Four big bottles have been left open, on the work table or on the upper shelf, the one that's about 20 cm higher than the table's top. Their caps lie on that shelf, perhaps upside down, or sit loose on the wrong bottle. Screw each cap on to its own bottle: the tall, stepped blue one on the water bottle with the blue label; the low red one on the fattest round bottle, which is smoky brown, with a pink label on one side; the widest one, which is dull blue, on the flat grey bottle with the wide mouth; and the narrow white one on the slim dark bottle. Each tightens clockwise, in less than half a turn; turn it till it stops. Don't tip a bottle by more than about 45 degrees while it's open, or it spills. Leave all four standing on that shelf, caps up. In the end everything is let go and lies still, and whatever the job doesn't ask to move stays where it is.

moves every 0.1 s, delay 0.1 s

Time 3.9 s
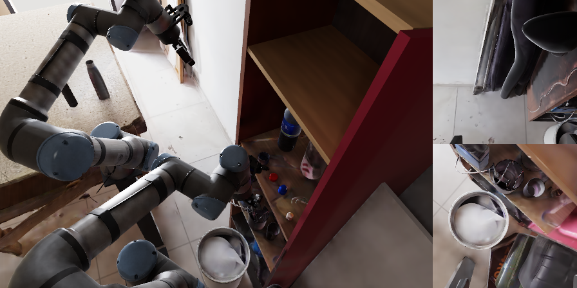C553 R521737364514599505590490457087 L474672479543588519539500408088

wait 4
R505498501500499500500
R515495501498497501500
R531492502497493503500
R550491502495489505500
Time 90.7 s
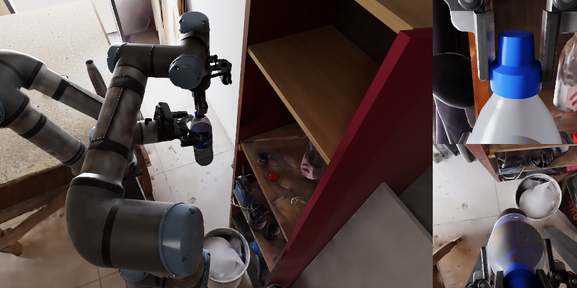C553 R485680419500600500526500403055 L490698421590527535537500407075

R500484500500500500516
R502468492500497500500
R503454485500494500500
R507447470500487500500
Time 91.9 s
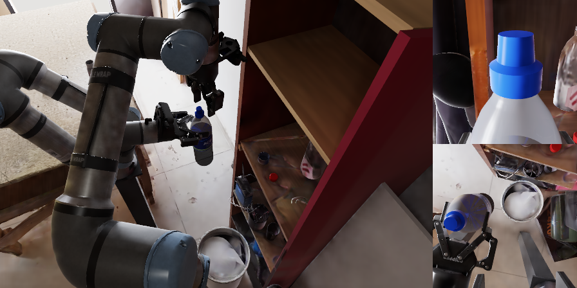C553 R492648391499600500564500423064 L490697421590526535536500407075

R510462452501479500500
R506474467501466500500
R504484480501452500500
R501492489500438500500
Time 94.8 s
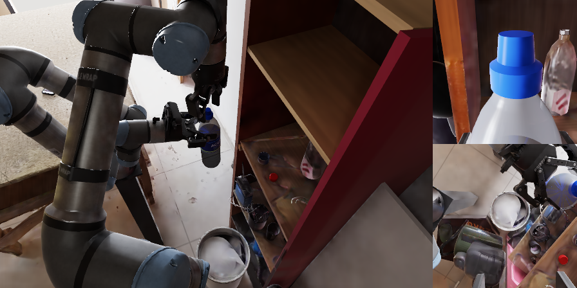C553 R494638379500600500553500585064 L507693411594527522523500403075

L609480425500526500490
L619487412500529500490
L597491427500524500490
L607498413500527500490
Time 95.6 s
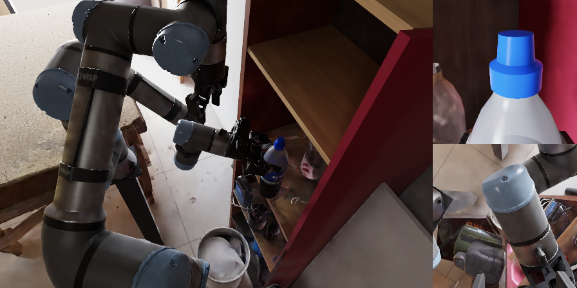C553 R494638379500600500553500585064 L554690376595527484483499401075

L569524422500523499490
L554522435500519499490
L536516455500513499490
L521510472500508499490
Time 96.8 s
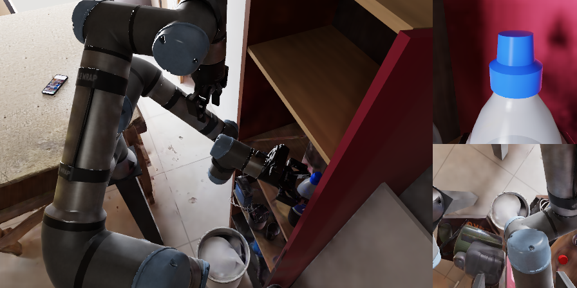C553 R494638379500600500553500585064 L573697355590526464463500407075

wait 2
L499502500
L499503500
L499504500
L500504500
L500505500
L500504500
L500504501
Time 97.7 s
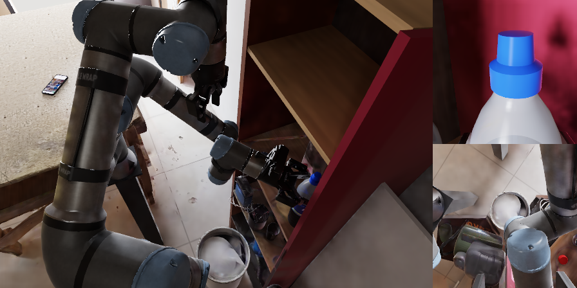C553 R494638379500600500553500585064 L573698355590526464463500407075

L500505501
L500505501
L500505501
L500505500
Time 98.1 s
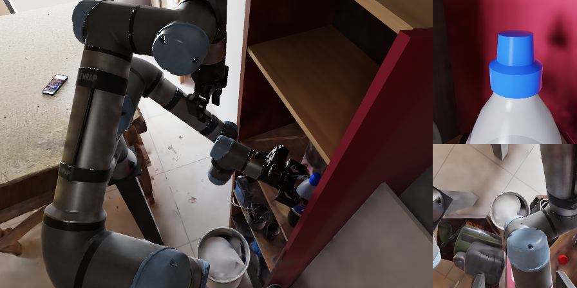C553 R494638379500600500553500585064 L573698355590526464463500407075

L500505500
L500505500
L500505501
L500505501
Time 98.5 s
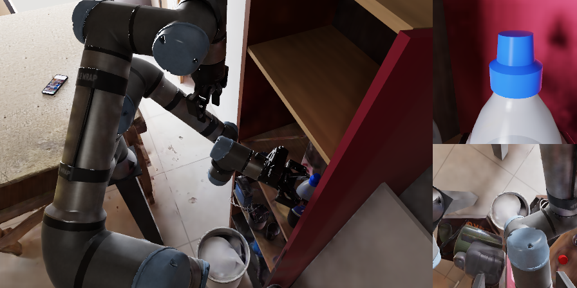C553 R494638379500600500553500585064 L573699355590526464463500407075

L500505501
L500506501
L500507500
L500507500
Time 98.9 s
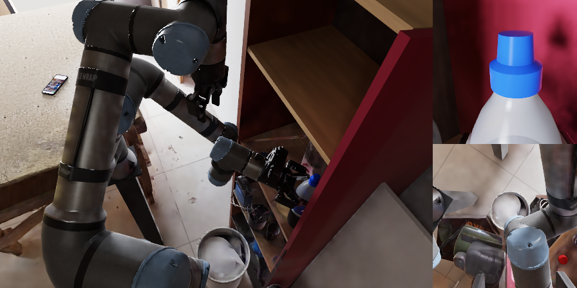C553 R494638379500600500553500585064 L572699355590525464463500407075

L500500500500500500490
hold
L500499500
L500498500
L500498499
L500498499
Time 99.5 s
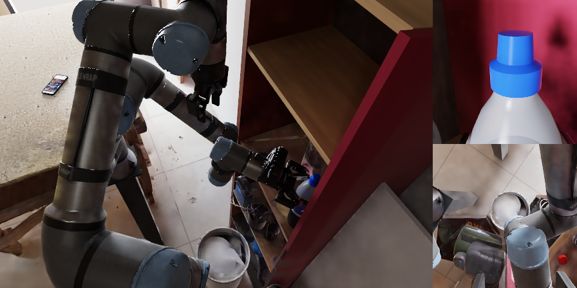C553 R494638379500600501553500585064 L573699355590525464463500407075

L500498499
L500498500
L500498500
L500498500500500500514
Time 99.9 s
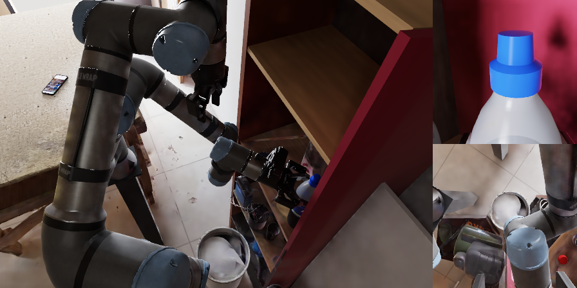C553 R494638379500600501553500585064 L572699355590525464463500407075

L500498500500500500513
L500499500500500500513
L500499500500500500513
L492494503500500500509
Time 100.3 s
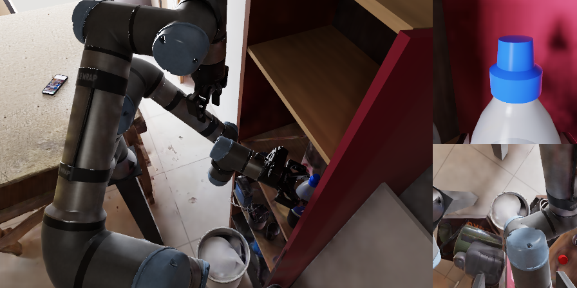C553 R494638379500600501553500585064 L572698355590525464463500407088

L484488507
L469476513
L456466519
L454464520
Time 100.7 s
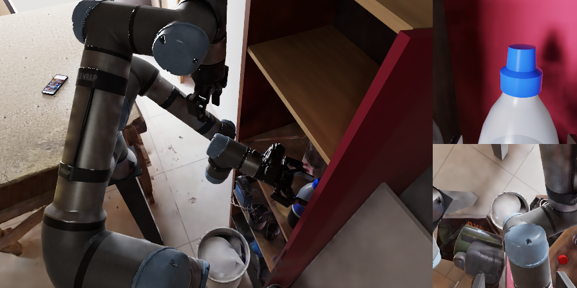C553 R494638379500600501553500585064 L568694356590525464463500407088

L456466519
L468476514
L479486509
L489493505
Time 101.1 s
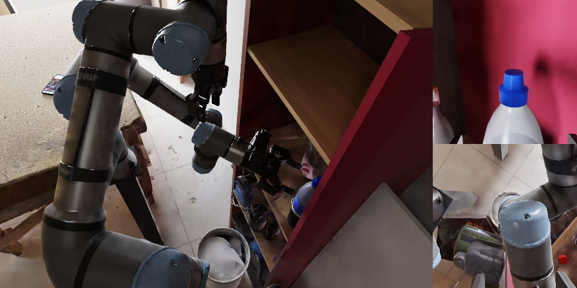C553 R494638379500600501553500585064 L558686360590525464463500407088

L494498503
L497500502
L499502501
L500502501
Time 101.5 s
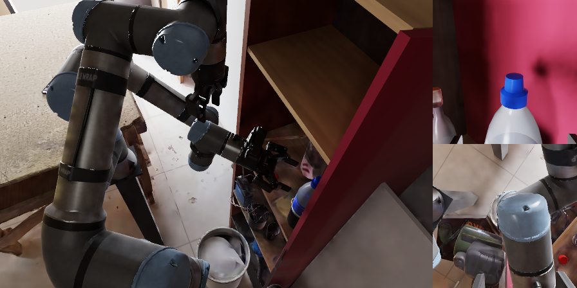C553 R494638379500600501553500585064 L557685361590525464463500407088

L500502501
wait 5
L507505516500494500500
L517514547500482502500
L521519563500476502500
L517517556500479502500
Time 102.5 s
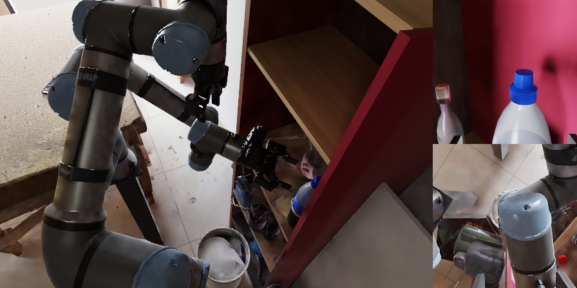C553 R494638379500600501553500585064 L559687367592526471470500405088

L511512541500485502500
L506507524500491501500
L503503512499496501500
L501502506
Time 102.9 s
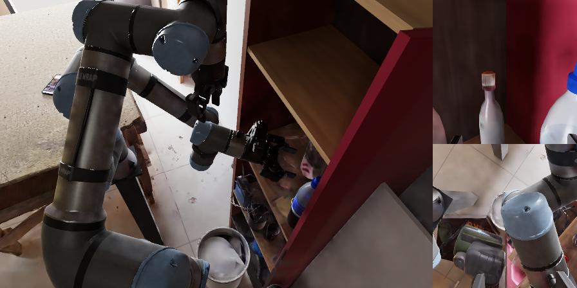C553 R494638379500600501553500585064 L562690377595527483482500402088

L501501503
hold
hold
hold
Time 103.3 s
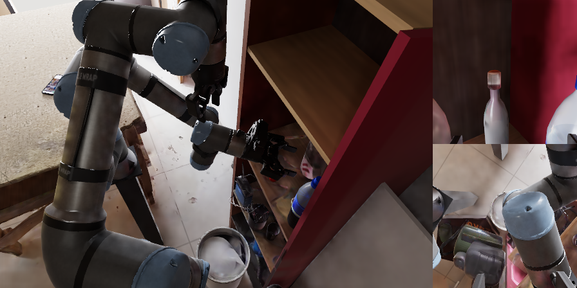C553 R494638379500600501553500585064 L562690378595527483483499401088

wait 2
L502501502501498500500
L509506512501493500500
L519513525501485500500
L527519538501477500500
L531525549500471500500
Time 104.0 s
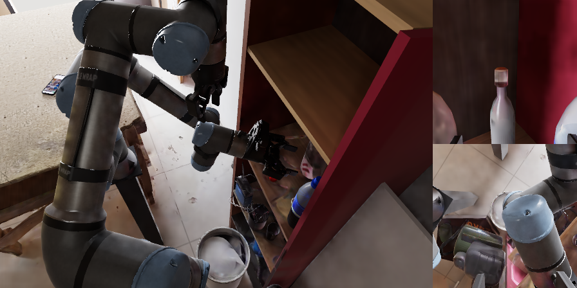C553 R494638379500600501553500585064 L566693383596528493493500400088

L530528556500467499500
L525528556500466499500
L519525551501469498500
L512520539501475498500
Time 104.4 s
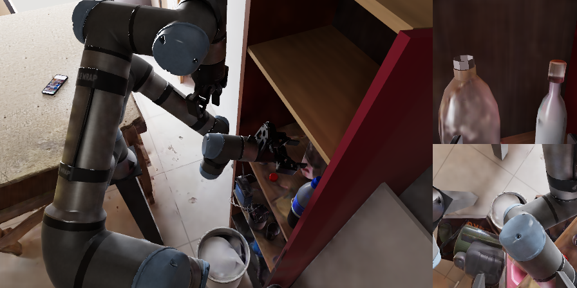C553 R494638379500600501553500585064 L572699394595528516517500401088

L507513526501483498500
L503507515501490499500
L502503507500495499500
L501500503
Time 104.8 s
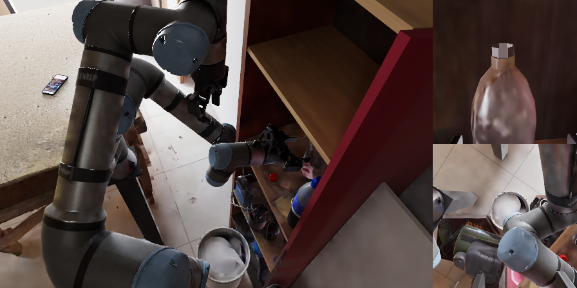C553 R494638379500600501553500585064 L573703401592526530531500405088

hold
hold
hold
hold
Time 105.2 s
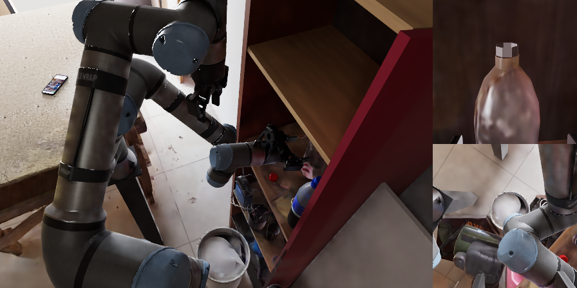C553 R494638379500600501553500585064 L573702401592526530531500405088

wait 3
L505501503
L510501506
L513501508
L516501510
L519502511
L521501511
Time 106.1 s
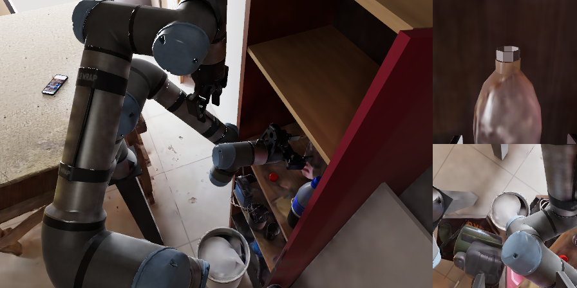C553 R494638379500600500553500585064 L577702403592526530531500405088

L522501511
L523501511
L523501511
L523503510
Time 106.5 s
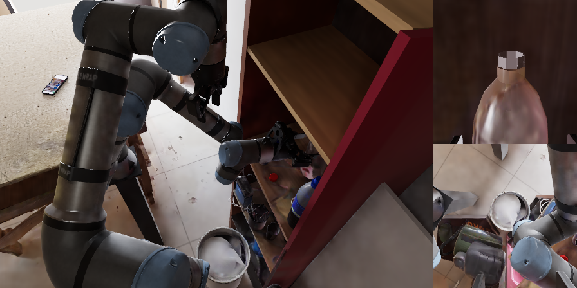C553 R494638379500600500553500585064 L582702405592526530531500405088

L523503510
L524504509
L524505509
L524505509
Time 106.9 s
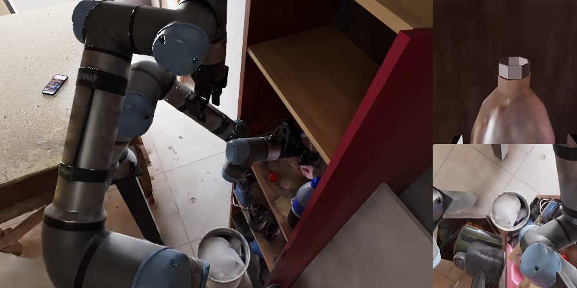C553 R494638379500600500553500585064 L587703407592526530531500405088

L521505508
L519508508
L518511507
L514510506
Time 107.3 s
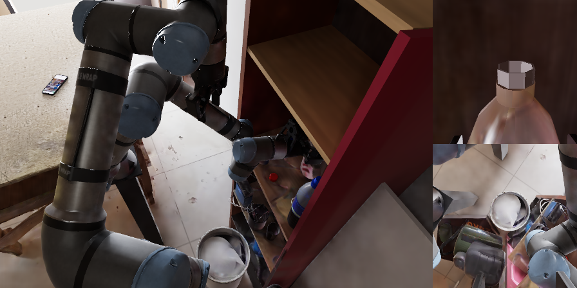C553 R494638379500600500553500585064 L592704409592526530531500405088

L510508505500500501460
L506505503500500500460
L503503502500500500460
L502502502
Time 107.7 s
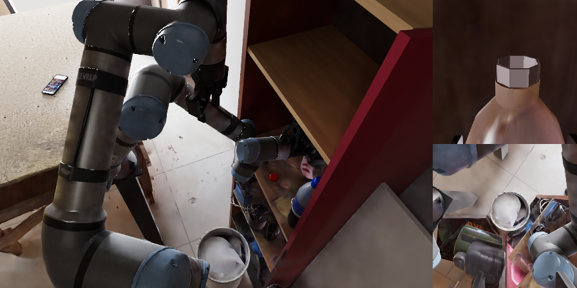C553 R494638379500600500553500585064 L595706409592526530531499405082

L501502502501500500460
L501502501501500501460
L500502501501500501460
L500502501
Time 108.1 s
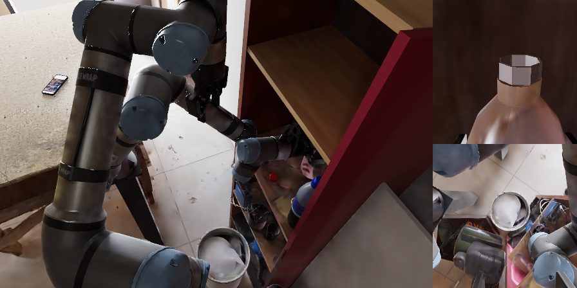C553 R494638379500600500553500585064 L595706409592525530531500405082

L500502501
L500502501
L500502501
L498495501
L497487500
L487473498
L478460494
L474457492
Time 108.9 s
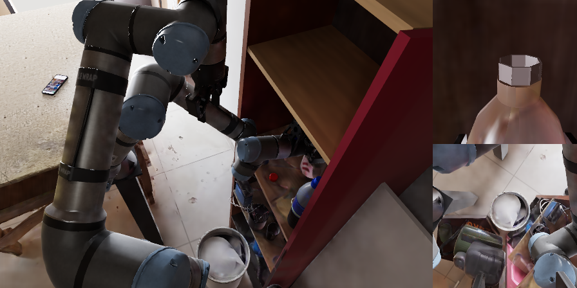C553 R494638379500600500553500585064 L594702409592526530531501405082

L473460491
L479471494
L486481496
L491489498
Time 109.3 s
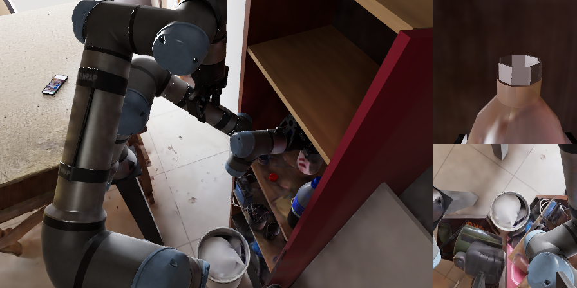C553 R494638379500600500553500585064 L588694407592526530531501405082

L495494499
L497496499
L498497500
L499498500
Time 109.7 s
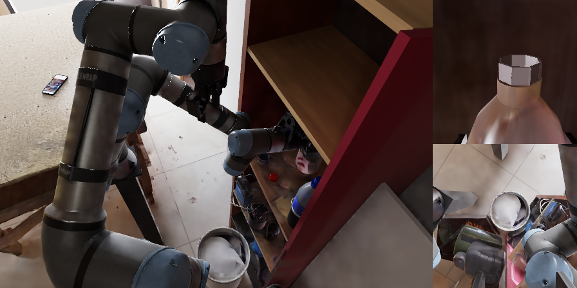C553 R494638379500600500553500585064 L587693407592526530531501405082

hold
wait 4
L496499501
L485494504
L467488508
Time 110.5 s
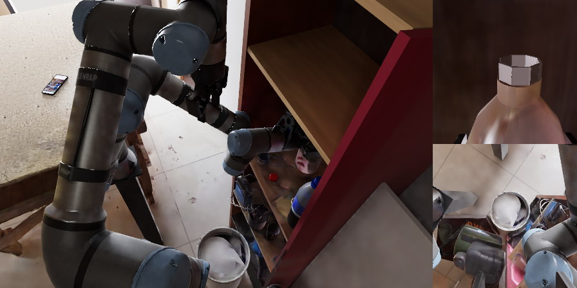C553 R494638379500600500553500585064 L586693407592526530531501405082

L445482513500499500490
L422478518
L401477522500498500490
L382481524
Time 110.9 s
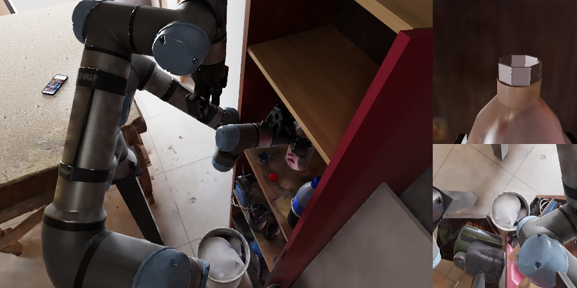C553 R494638379500600500553500585064 L572688410591526531532500405082

L367487525500498500490
L394493519
L388501518500498499490
L384510517
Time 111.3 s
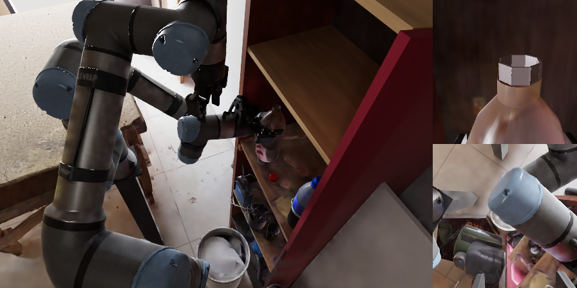C553 R494638379500600500553500585064 L544685415591526532533500406082

L374518517500498500490
L400517513
L401523511
L406528510500498500490
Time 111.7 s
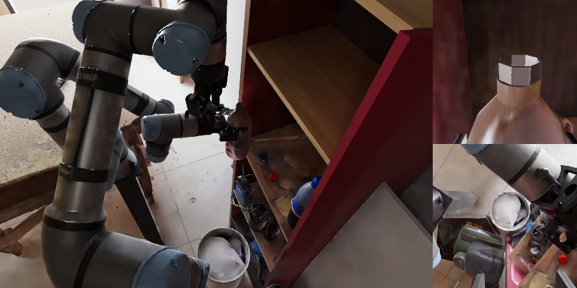C553 R494638379500600500553500585064 L517688419591526533534500406082

L410532509
L419531507
L438526505
L459518503
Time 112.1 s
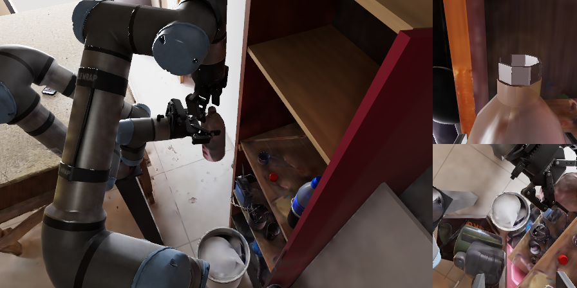C553 R494638379500600500553500585064 L496695421590526534536500407082

L476511502
L488506501
L495503501
L498501501
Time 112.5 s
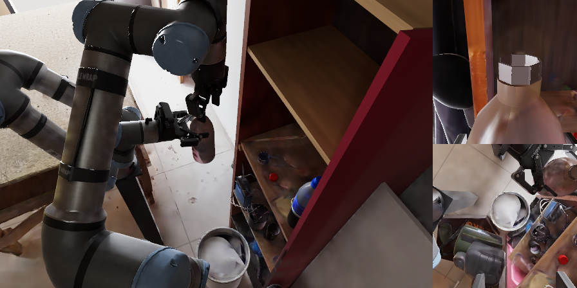C553 R494638379500600500553500585064 L490697421590526535536500407082

hold
hold
hold
hold
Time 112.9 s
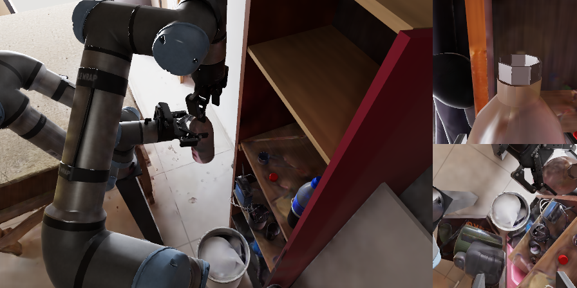C553 R494638379500600500553500585064 L490698421590526535536500407082

hold
R502503502
R508512505500499500500
R517527510500497500500
R528546513500495500500
R540567515500492500500
R550587512500490500500
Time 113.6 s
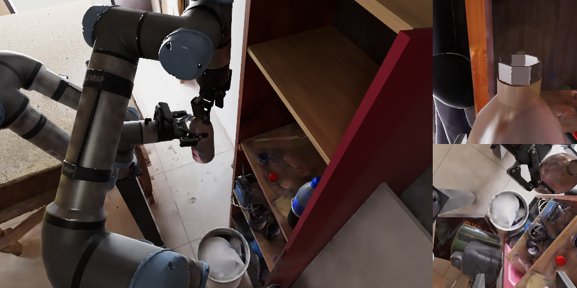C553 R499646382500600501550500586064 L490698421590526535536500407082

R558606506500488500500
R564623495500487500500
R550599492500489500500
R550609480500489500500
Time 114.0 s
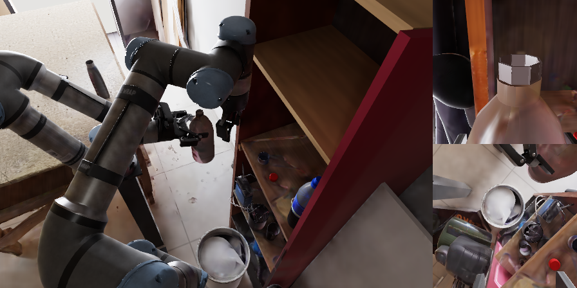C553 R513671384500600501541500591064 L490697421590526535536500407082

R547617467500488500500
R536594471500490500500
R534605459500489500500
R529612448500489500500
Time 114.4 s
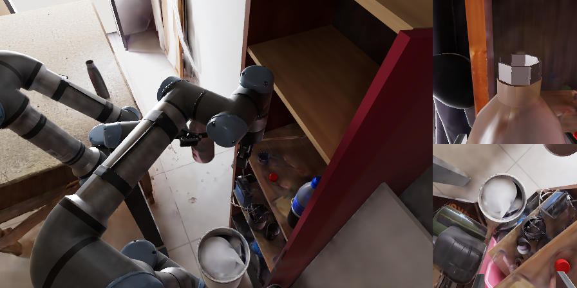C553 R524699376500600500532500595064 L490697421590526535536500407082

R521589456500491500500
R517596446500490499500
R510596440500490499500
R505597434500490499500
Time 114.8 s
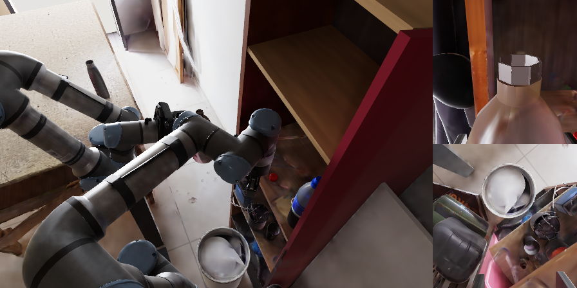C553 R529722364500600500524500597064 L490698421590526535536500407082

R499592433500490500500
R495578440500491500500
R493558454500493500500
R494538469500496500500
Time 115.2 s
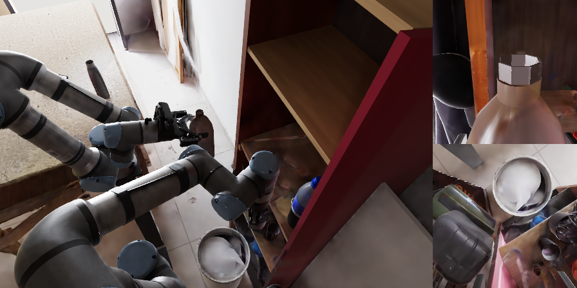C553 R529740351500600500517500598064 L490698421590526535536500407082

R496522482
R498511491
R499505496
R499502498
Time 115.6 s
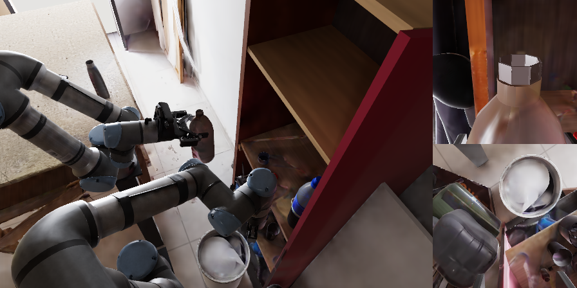C553 R528745346500600500516500599064 L490698421590526535536500407082

hold
hold
hold
hold
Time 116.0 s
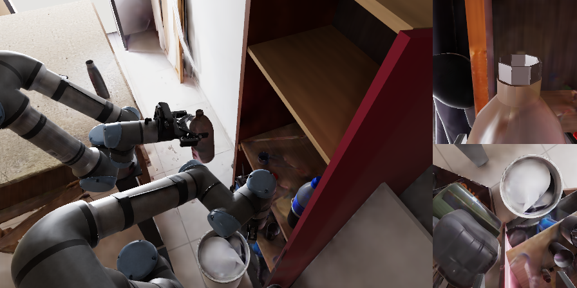C553 R528746346500600500516500599064 L490698421590526535536500407082

hold
R505497507
R516492524
R532486550
R547482579
R559481605
R548486588
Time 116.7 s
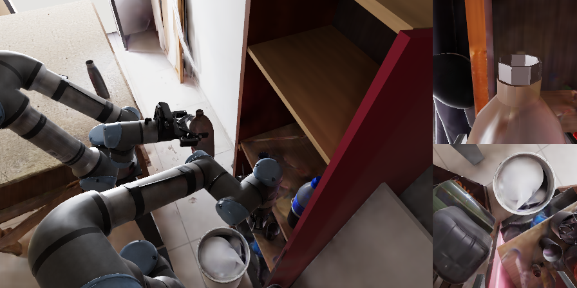C553 R538741362500600500516500599064 L490698421590526535536500407082

R549490599
R545496602
R542500601
R533502586
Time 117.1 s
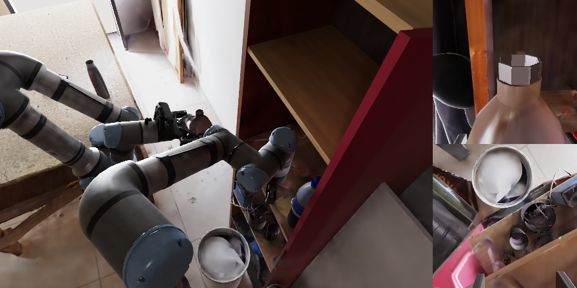C553 R547739383500600500516500599064 L490698421590526535536500407082

R523503561
R513503538
R507502520
R503502510
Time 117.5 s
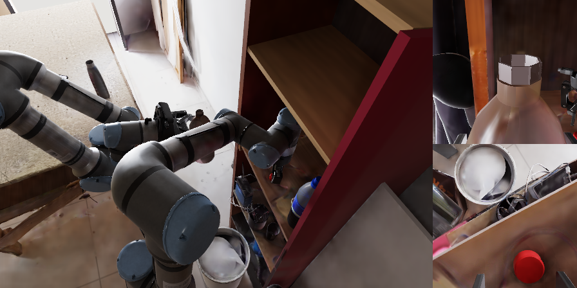C553 R553740397500600501516500599064 L490698421590526535536500407082

R502501505
R501501503
hold
hold
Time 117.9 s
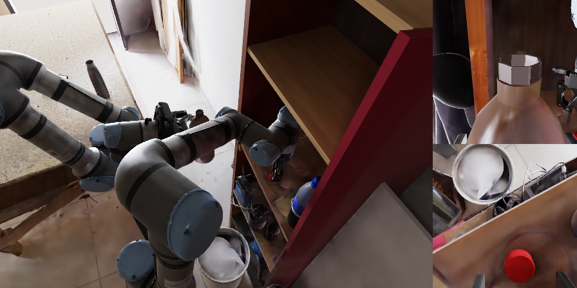C553 R553740398500600500516500599064 L490698421590526535536500407082

hold
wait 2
R499506499500500500491
R499512500500500500491
R499515500500500500491
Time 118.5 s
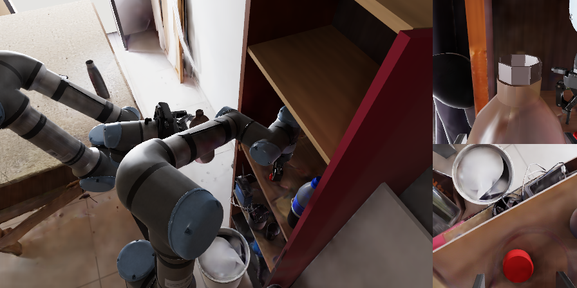C553 R553741398500600501516499599064 L490698421590526535536500407082

R499520500
R499522500499500500490
R499521500499500500495
R499516500499500500460
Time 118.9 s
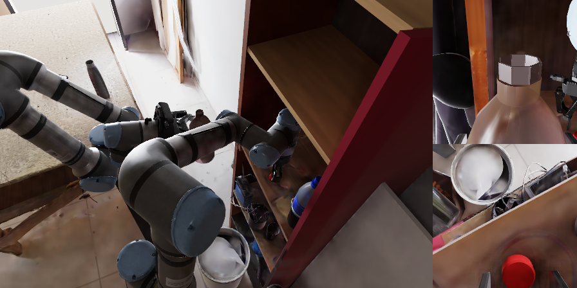C553 R553745399500600500516500599054 L490698421590526535536500407082

R499511500500500500460
R499506499500500500460
R499503499500500500460
R499502499500500500460
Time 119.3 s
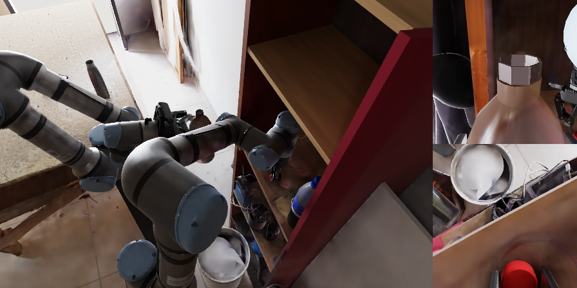C553 R553747399500600500516500599031 L490698421590526535536500407082

R499501499500500500470
R499501500500500500470
R500501500500500500470
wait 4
R497494499
R493488498500498500490
R481475495500496500490
